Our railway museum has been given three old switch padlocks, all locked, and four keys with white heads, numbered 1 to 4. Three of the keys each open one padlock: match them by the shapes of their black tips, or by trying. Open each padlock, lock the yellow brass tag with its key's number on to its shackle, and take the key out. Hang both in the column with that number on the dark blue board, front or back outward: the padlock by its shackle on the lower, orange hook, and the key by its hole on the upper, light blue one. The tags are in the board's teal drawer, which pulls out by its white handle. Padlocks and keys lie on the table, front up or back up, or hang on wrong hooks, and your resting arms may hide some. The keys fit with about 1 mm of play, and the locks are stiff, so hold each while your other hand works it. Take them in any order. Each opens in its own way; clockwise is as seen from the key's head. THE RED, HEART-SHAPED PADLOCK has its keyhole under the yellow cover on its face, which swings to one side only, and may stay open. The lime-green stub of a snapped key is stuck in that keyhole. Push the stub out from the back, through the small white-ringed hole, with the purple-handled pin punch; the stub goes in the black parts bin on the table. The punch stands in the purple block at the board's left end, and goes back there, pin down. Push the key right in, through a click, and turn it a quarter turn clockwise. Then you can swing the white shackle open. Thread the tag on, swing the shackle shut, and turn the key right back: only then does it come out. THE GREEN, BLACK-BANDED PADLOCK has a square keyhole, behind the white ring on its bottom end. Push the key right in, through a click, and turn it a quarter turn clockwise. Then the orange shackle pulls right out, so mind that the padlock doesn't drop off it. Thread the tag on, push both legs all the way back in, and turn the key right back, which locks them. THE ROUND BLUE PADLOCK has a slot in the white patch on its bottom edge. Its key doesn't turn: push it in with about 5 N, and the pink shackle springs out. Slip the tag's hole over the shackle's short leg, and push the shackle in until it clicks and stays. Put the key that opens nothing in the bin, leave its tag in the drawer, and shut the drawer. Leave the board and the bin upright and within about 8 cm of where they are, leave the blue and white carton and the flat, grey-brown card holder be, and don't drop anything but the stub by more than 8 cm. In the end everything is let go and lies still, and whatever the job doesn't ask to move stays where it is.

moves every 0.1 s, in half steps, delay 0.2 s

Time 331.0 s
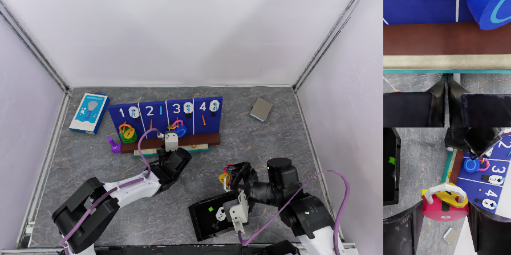C562 R529668295425560529467428561066 L477714332487559580599506511000

L524486507506502488500
L524486505506502490500
L524486505504502491500
L524486505504502491500
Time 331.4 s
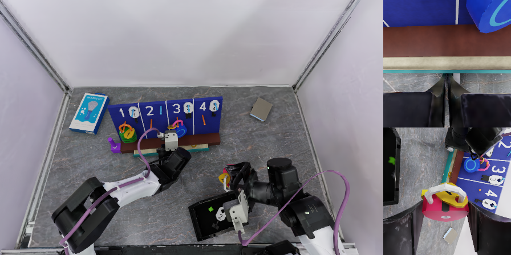C562 R529668295425560529467428561066 L477714333487559580599506511000

L524486505504502491500
L524486505504502491500
L524486505504502491500
L524486505504502491500
L524486505504502491500
L524486505504502491500
L524488505504502491500
L525470484504502491540
L527454465504502491540
L534438445504504489540
L567428425503514477525
L568420412502514475521
L567424409500514473513
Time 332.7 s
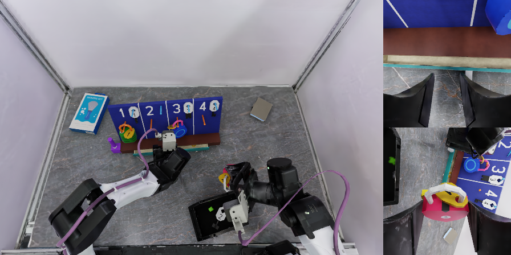C562 R529668295425560529467428561066 L473709330479556580598514516047

L541452427498508482500
L465494457492492508500
L425530478487486525500
L417542480487486532500
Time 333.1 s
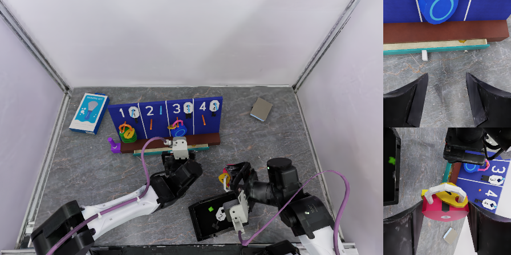C562 R529668295425560529467428561066 L493695320505553585599487502060

L417542480487486534500
L416540482487486534500
L419540480487488534500
L428536480489490531500
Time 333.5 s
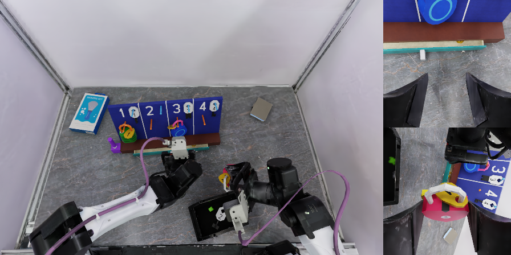C562 R529668295425560529467428561066 L492695321504554584599487504060

L444528478490492527500
L463514484492496518500
L477506489494498512500
L486502491496500507500
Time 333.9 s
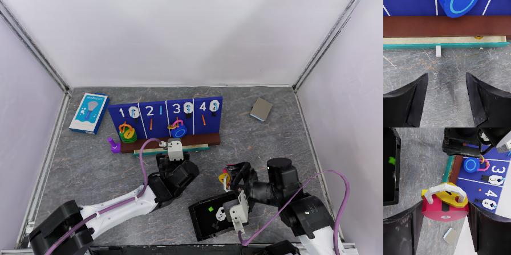C562 R529668295425560529467428561066 L485699319494556582600498508060

L493500496
L497502497
hold
hold
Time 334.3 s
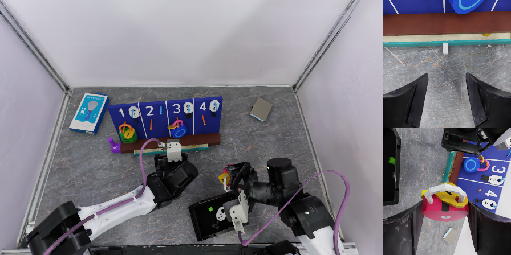C562 R529668295425560529467428561066 L483699318492558581600501509060

L504500501
L504500501
L504500501
L504500501
L504500501
L504500501
hold
L502518518500500498460
L499534533500500498460
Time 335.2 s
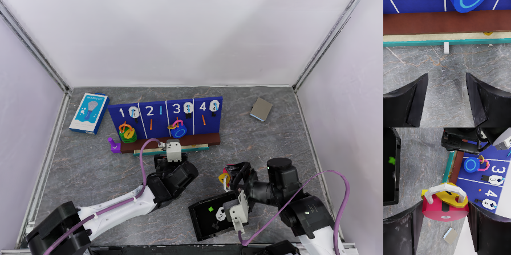C562 R529668295425560529467428561066 L483699318492558581600501509060

L501550547500500498460
L503566549498504500479
L510558533499506502484
L513548528498508500500
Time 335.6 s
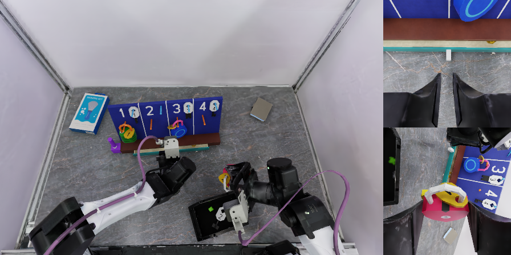C562 R529668295425560529467428561066 L480703324490557582599500513003

L512540526500508498500
L510542526498508499500
L507542523496506501500
L509534521496506501500
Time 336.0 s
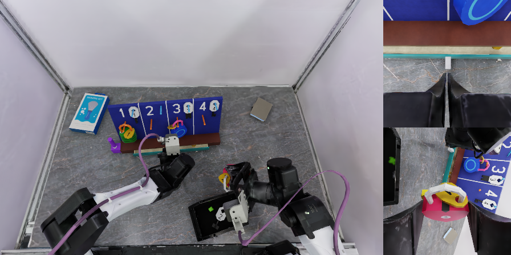C562 R529668295425560529467428561066 L481708328490556582599500512000

L510524518498508500500
L513516522498508500500
L512514524498506499500
L512514526
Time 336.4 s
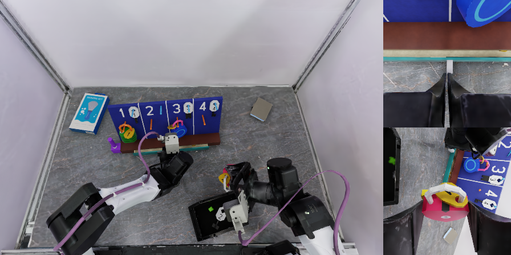C562 R529668295425560529467428561066 L480710330490557582599501511000

L512514526
L513514520
L514514515498506500500
L513514513
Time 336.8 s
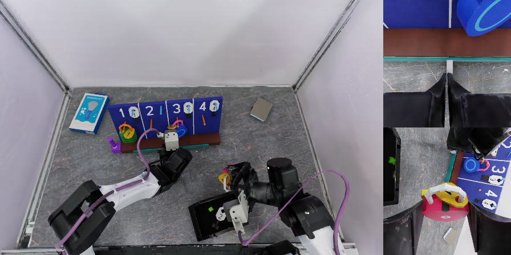C562 R529668295425560529467428561066 L480710332490557581599501511000

L513514513
L513514513
L513514513
L513514513
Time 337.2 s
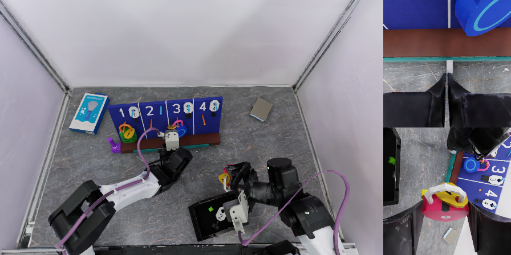C562 R529668295425560529467428561066 L480710332490558581599502510000

L511514514
L511514514
L511514514
L511514514501502494500
L511514514501502494500
L511514514
L511514514501502494500
L511514514
L511514514
L511514514
L515498493501502494540
L516480474501502494540
L520464454501502494540
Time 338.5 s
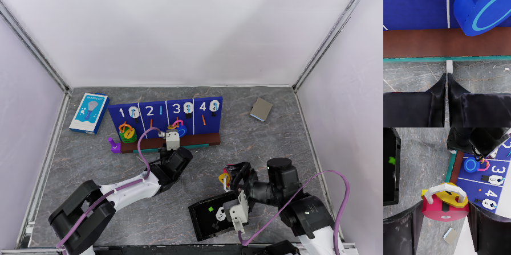C562 R529668295425560529467428561066 L479710332490558581599504510007

L517450439501502494522
L515436425501502496518
L506436421501500498510
L495460442
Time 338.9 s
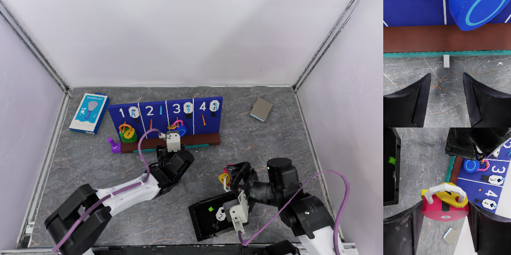C562 R529668295425560529467428561066 L484703326494557582600499507060

L484486458497494505500
L480504474497494507500
L483508479497496507500
L488504484499498506500
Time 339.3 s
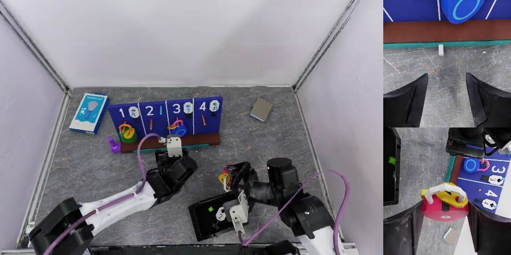C562 R529668295425560529467428561066 L484699322494557582600498508060

L490502484
L493502485
L496498491
L497494497
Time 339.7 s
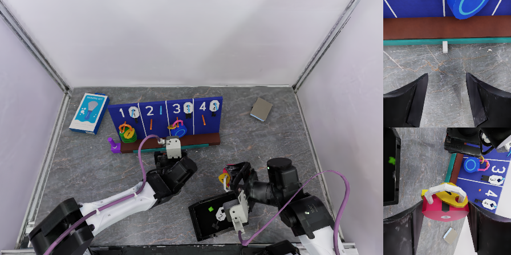C562 R529668295425560529467428561066 L482700320492558581600501509060

L500492502
L500494502
hold
hold
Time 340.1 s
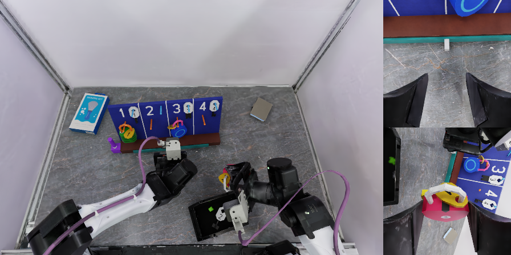C562 R529668295425560529467428561066 L482699320492557581600501509060

hold
R514502517498518499490 L507490504505508503500
R527502535495536497490 L512478509510514506500
R546488574495578505490 L501470485512518506500
R562472609496612511490 L487464460512520506500
R542464622499626529490 L478470450509518502500
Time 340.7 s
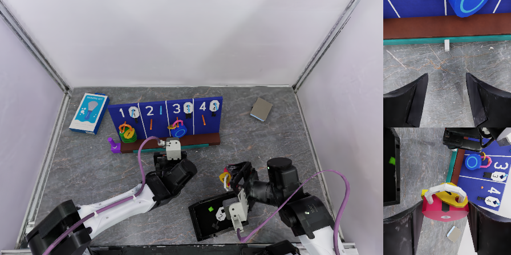C562 R531668297429561535474431568066 L482699319493556582600503506060

R518460621500628545490 L479474455508512500500
R493464619503624565490 L486488475504504499500
R482470617506624581490 L488504482
R478474616509620594490 L491514488498496499500
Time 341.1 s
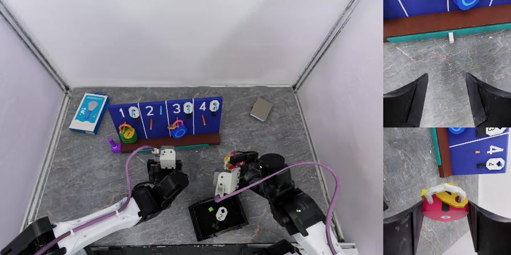C562 R532666311448557563519436574066 L478694311499553585600502500060

R475480613514616606490 L487518489496494499500
R472484609517610617490 L490518492495490495500
R469484604521606625490 L488518493493488496500
R464504593520592612490 L489522496493488496500
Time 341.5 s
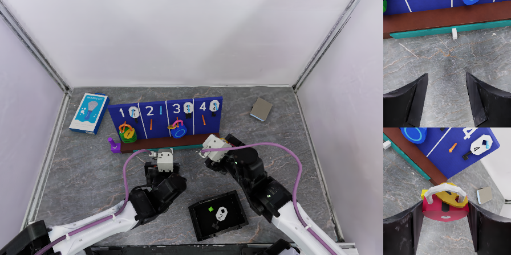C562 R524669325466543584573456552066 L476695310498554584600502502060

R461524581516578597490 L487524499493486497500
R466542557511554563490 L493522506494490499500
R472548539506536534490 L494524510495490503500
R485516534508524519490 L496522511495494503500
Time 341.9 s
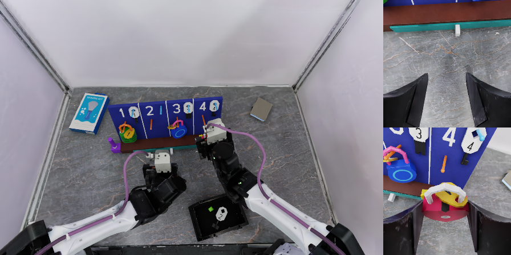C562 R516680337482534592597492522066 L475697308495556583600499506060

R495488540513520513490 L500518510497496503500
R501464539517518512490 L500510510
R503452532521516512490 L502508510
R509454522519516510490 L503508512
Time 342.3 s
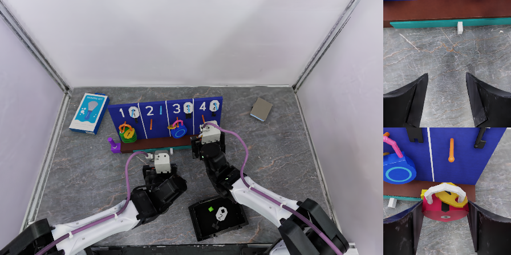C562 R513688339484537591598497518066 L475698308494557582600500507060

R512462518516516507490 L502508510
R514466515515514505490 L502508510
R514466515513514505490 L504504507
R512468516513514505490 L503502505
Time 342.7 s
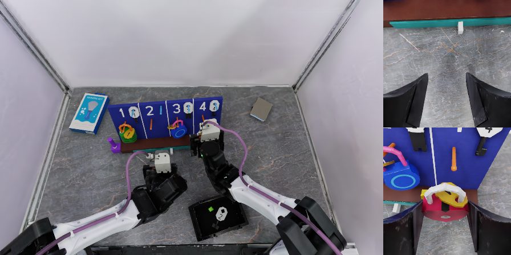C562 R512687340484535592598498518066 L475699309493557582600501508060

R510476510509512502490 L503498503
R508482506507508503490
R503490503
hold
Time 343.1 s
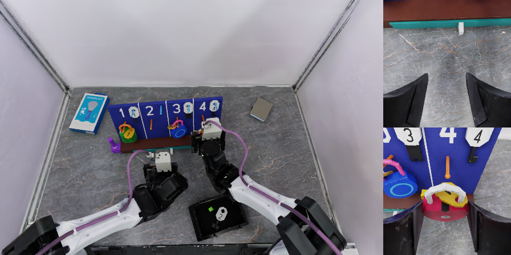C562 R514683343489529595599499512066 L475699309492557581600501509060

hold
R497502497
R497502497
hold
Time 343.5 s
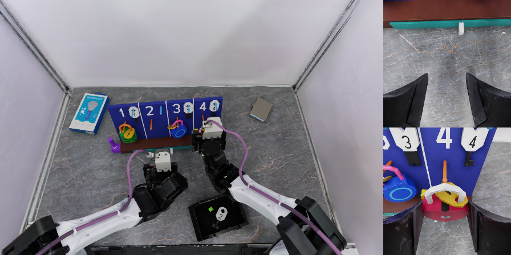C562 R514683343490529595599500511066 L475699310493557582600501509060

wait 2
R496500507500496500490
R491496514
R489500525
R489508533
R494524534
R498528535
R496522536
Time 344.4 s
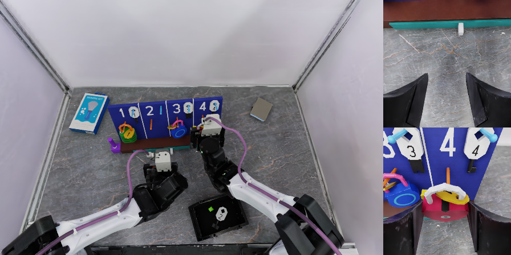C562 R512682346489528595599501511066 L475699310493557582600500509060

R496518538
R496516538
R497516533501498498490
R496514528
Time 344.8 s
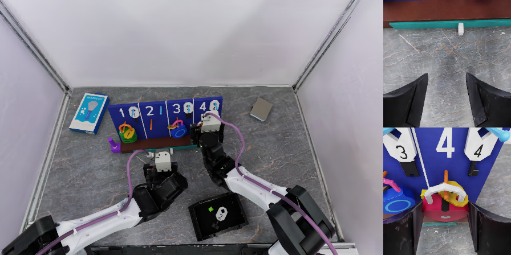C562 R513685351490529595599501510066 L475699310493557582600500509060

R496514517
R498516511
R499514506
R501520504
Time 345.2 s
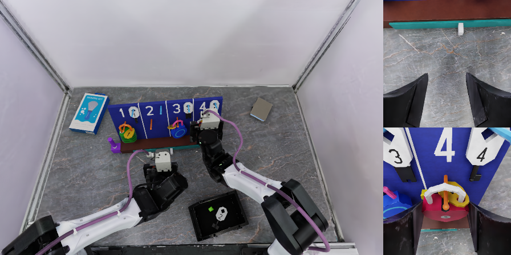C562 R512686353490529595600501510066 L475699310493557582600500509060

R502528501499496496490
R502528501499496494490
R504530499497496495490
R504528499496496493490
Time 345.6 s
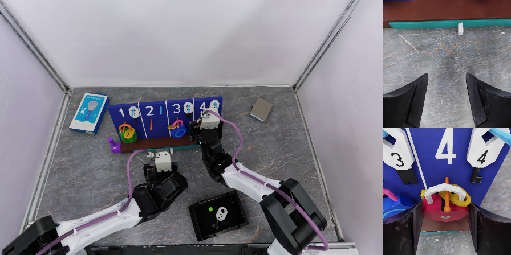C562 R512686354490527596599502510066 L475699310493557582600500509060

R503528497497496495490
R503528497497496495490
R503526497497496495490
R505526497495496495490
R507522496495498495490
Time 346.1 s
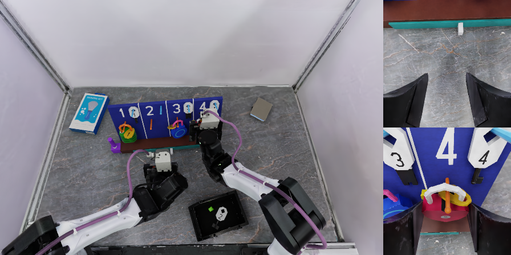C562 R511687354489527596599501511066 L475699310493557582600500509060

R505514497
R501508498
R500504498
hold
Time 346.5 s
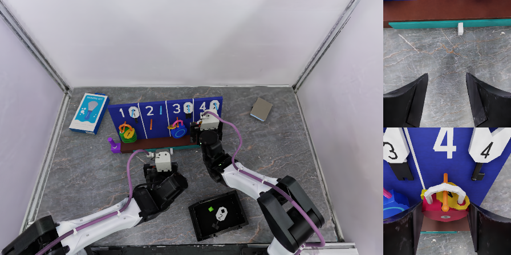C562 R512689354489529595599500512066 L475699310493557582600500509060

hold
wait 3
R500502498500500500521
R500502498500500500521
R501502498500500500520
